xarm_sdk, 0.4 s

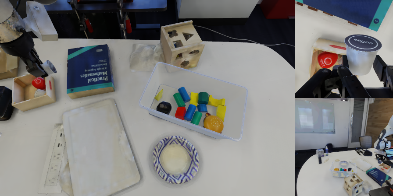R 538 -151 169, -6 -11 -99, 86 50 -11, 42. Camera 868 215 598, -45 -2 -89, 0 100 -2
arm.set_servo_cartesian([537.8, -150.7, 169.2, -173.8, 3.9, 120.5])
arm.set_gripper_position(407)

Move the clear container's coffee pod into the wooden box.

arm.set_servo_cartesian([557.9, -230.0, 173.0, -177.6, 2.0, 115.3])
arm.set_gripper_position(25)
